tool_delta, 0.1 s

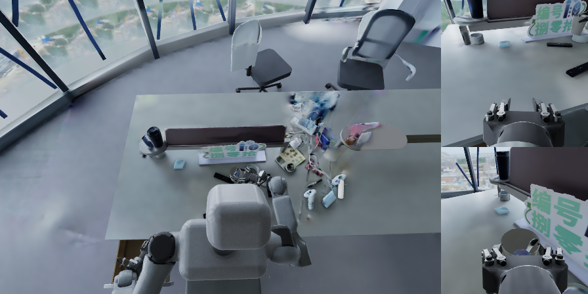R 87 1296 543, -75 50 43, 50 0 87, 73. L -368 1350 169, 27 57 78, 95 -2 -31, 49. Camera 1701, 0 87 49, 100 0 0

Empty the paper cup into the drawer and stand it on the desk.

R507484510503501498493 L522518525494505503506
